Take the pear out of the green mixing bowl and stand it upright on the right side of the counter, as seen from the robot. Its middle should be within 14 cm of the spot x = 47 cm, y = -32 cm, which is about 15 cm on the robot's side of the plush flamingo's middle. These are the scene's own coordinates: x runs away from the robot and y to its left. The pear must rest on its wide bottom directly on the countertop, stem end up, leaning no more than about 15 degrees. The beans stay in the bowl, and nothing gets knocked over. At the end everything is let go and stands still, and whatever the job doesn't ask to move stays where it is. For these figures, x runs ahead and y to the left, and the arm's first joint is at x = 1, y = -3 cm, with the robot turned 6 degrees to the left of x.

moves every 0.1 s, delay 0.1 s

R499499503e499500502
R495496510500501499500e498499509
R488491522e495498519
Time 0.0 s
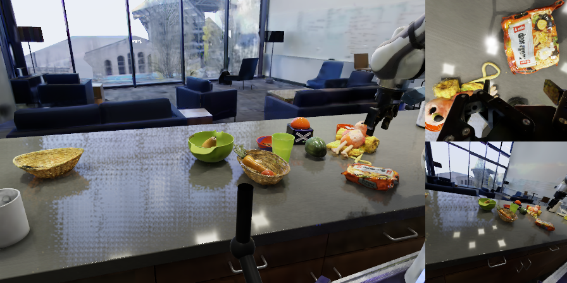C521 R644581480500599516415509448088e641473359

R479484537499503498500e491496533
R467479552499504497500e485496547
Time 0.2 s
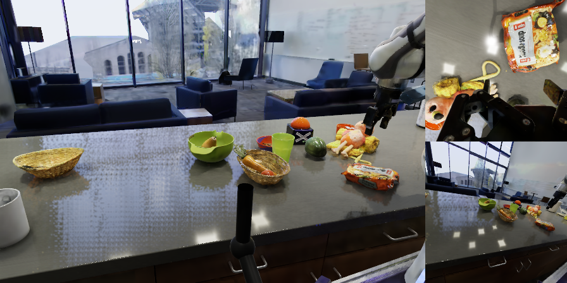C521 R643580482501599517415509448088e641473360

R452478564498505497500e479497560
R436479572497505497500e472500571
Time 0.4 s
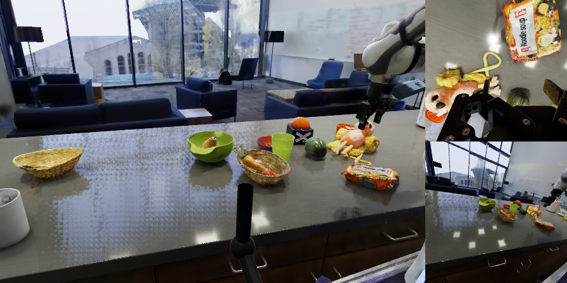C521 R638577488502598518414511449088e640472365

R419482577497505497500e464505579
R403486578497505498500e456511583
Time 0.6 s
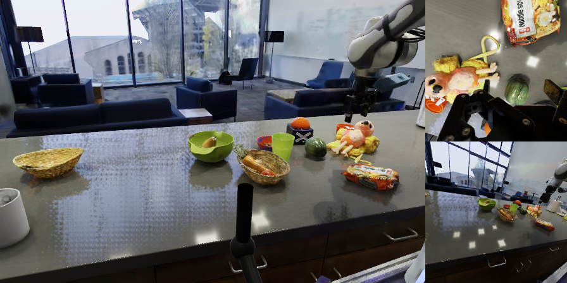C521 R629573497504598518414512451088e636472373

R386491574497505499500e449519584
R416497554497504500500e461517564
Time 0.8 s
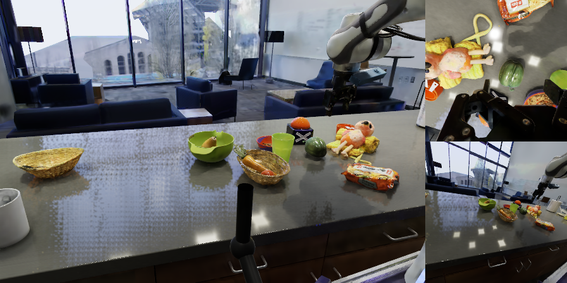C521 R614570507505598518413513452088e631473382

R407501548496504500500e457523561
R393504541496504501500e450529559
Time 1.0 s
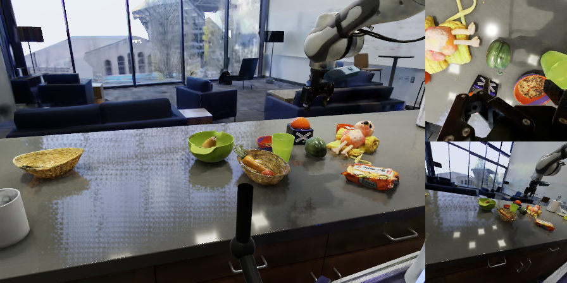C521 R598570515505598517413513453088e625475392

R369505534497503502500e441537558
R398506525497502501500e453531545
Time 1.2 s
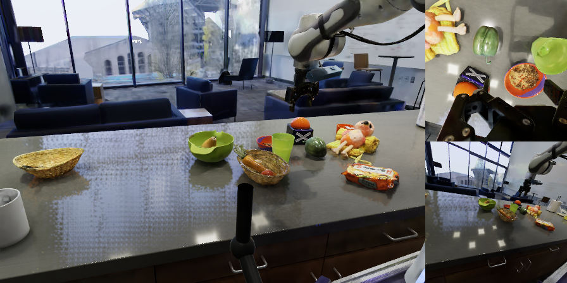C521 R583570519504599516412511454088e619478398

R390512516497502501500e449537543
R386516507496503502500e447543540
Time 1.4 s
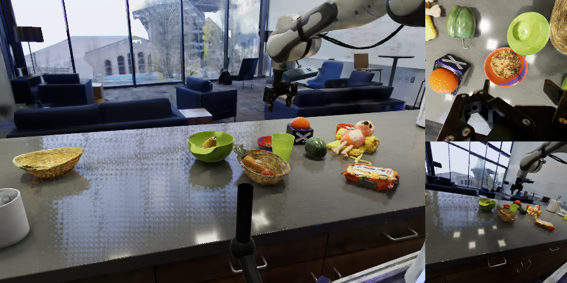C521 R564572521503599516412510453088e611483404

R372519496495503504500e443549537
R367523485494503504500e440554533
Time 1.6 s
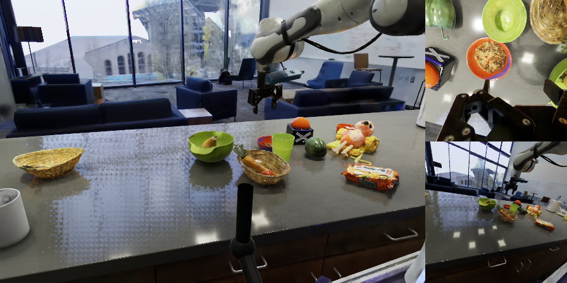C521 R548574521502599514412509454088e605487409

R375525478494502504500e443556527
R392525476494502503500e449554522
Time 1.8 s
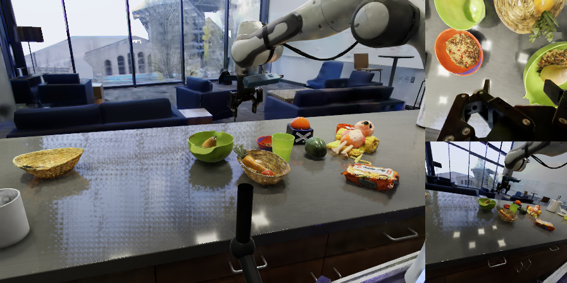C521 R528578517500599512411505454088e597493412

R413521478495502503500e458549517
R435516483495503502500e467541514
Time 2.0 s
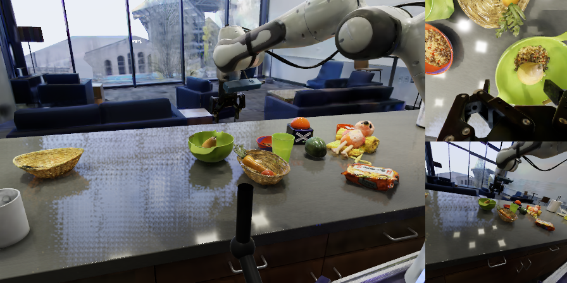C521 R512582512499600510411503454088e590500414

R457509490496503502500e478531511
R476503497497502501500e487521508
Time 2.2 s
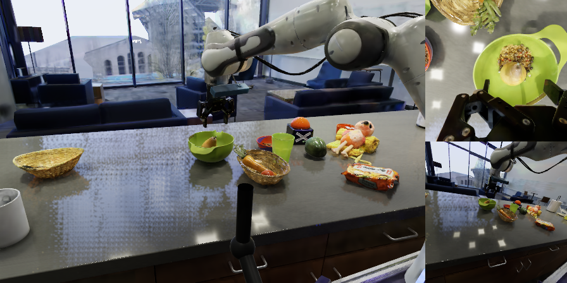C521 R502585508498600508411502454088e585505415

R488499502
R494497502
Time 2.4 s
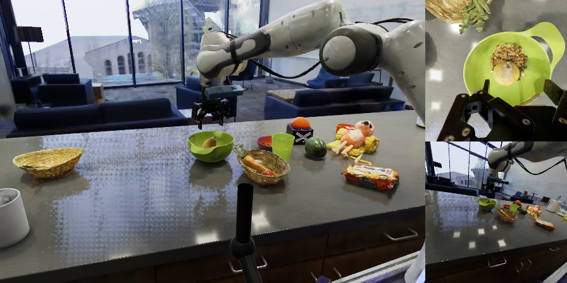C521 R499586508498600507411501454088e583507416

R496497501
R497498500
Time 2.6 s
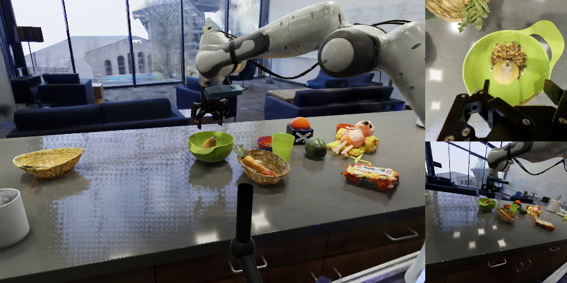C521 R498586508498600507411501454088e583508416

R498498500
R498499501
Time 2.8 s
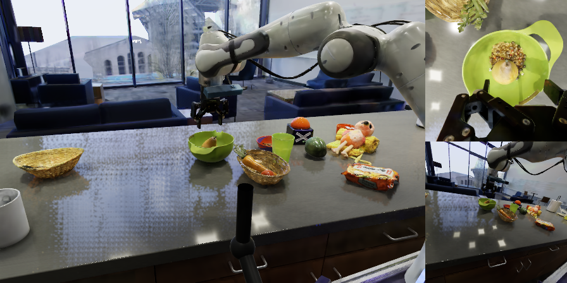C521 R498585508498600507411501455088e582508417

hold
hold
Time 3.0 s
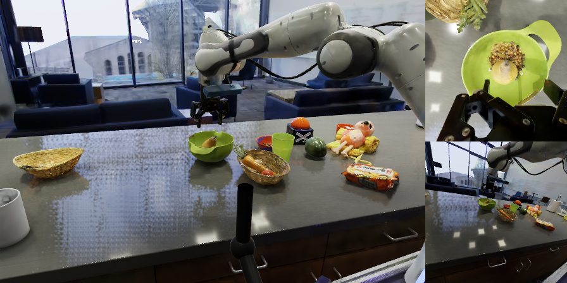C521 R498585508497600506411500455088e582509417

hold
hold
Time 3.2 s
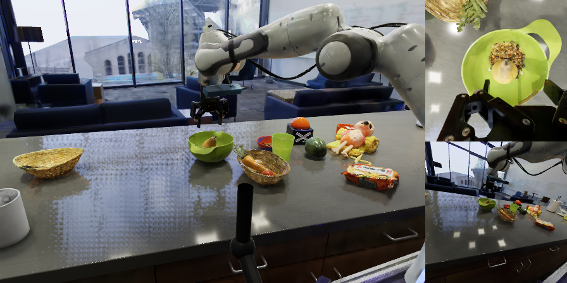C521 R498585508497600506410500456088e582510417

hold
hold
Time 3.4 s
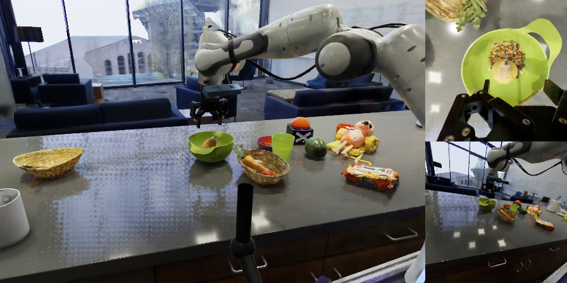C521 R498585508497600506410500456088e582510418

hold
R501512507500499501500
R502525515501498501500
R502530519501497501500
R499539519502496501500
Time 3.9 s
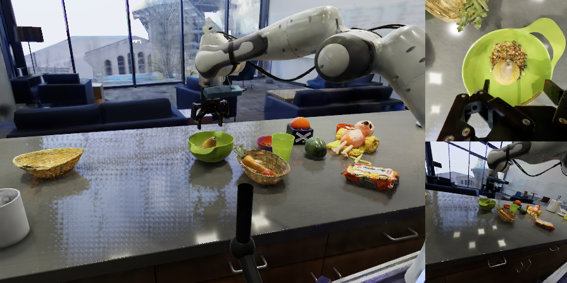C521 R499588510498600505410500456088e582511418

R496544517502495502500
R493539513502495502500
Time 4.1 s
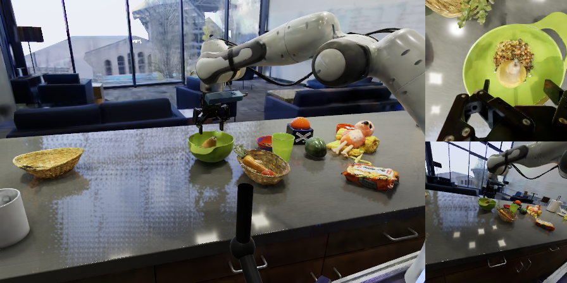C521 R500594512498600505410501455088e581514420

R492540510502496502500
R492541508502497502500
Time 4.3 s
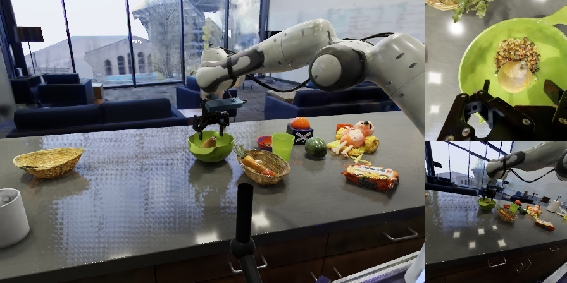C521 R499601513498600505411501455088e580517421

R493537507502497502500
R494525507502497502500
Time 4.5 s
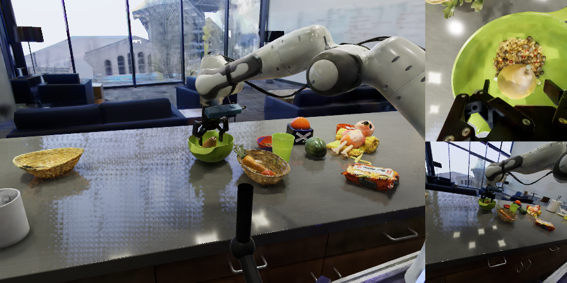C521 R499607514499600505411501454088e579519422

R495513506502497503500
R495502505502497503500
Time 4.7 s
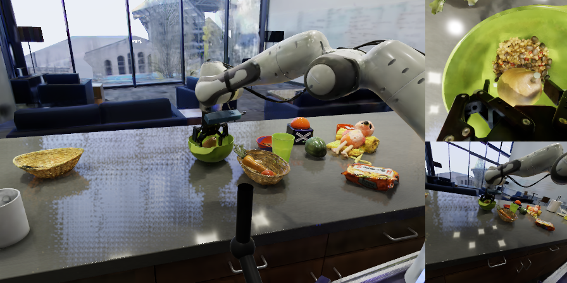C521 R499611514499600505411501454088e579522423

R496498505502497503500
R496498504501497502500
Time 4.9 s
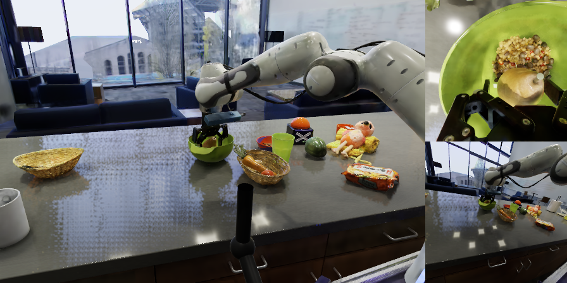C521 R499612514498600505411501454088e579522423

R496498503501497502500
R497499502501498502460
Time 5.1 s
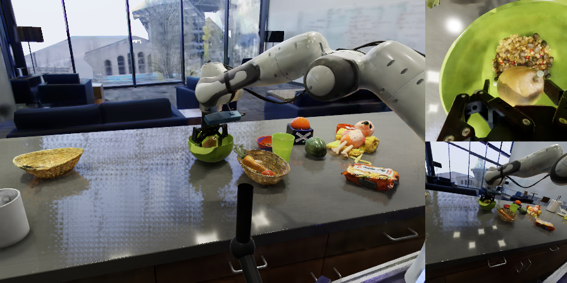C521 R498611515498600506411500454088e579522423

R498500501501499501460
R500501500500499500460
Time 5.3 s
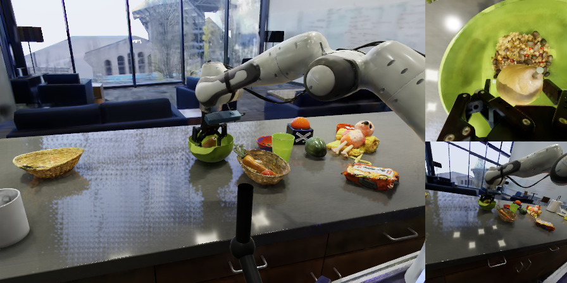C521 R497611515496600506412500453081e579522423

R501502499500500500460
R501502499500500500460
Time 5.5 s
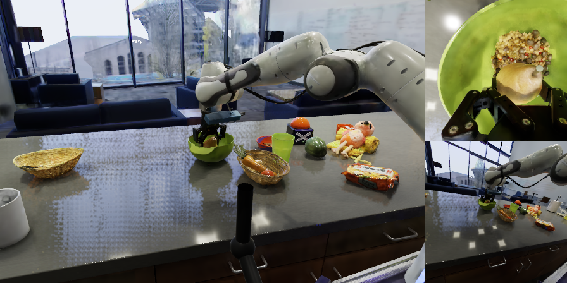C521 R497611515496600507412500452066e579522423

R501502498500500500460
R502502498500500500460
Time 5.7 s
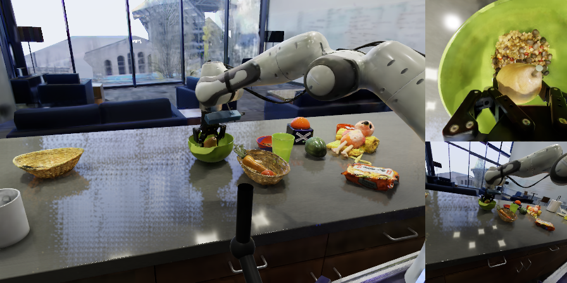C521 R497611515496600507412500452064e579522423

R502502498500500500460
R502502498
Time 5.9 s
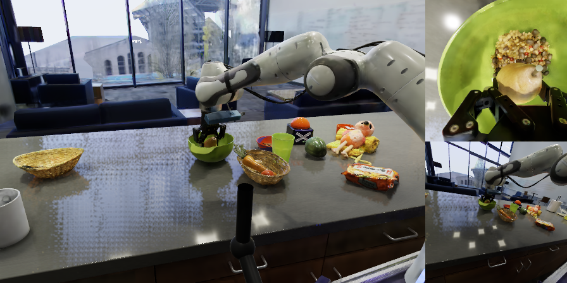C521 R497611516496600507412500452064e579522423

R502502498
R502502498
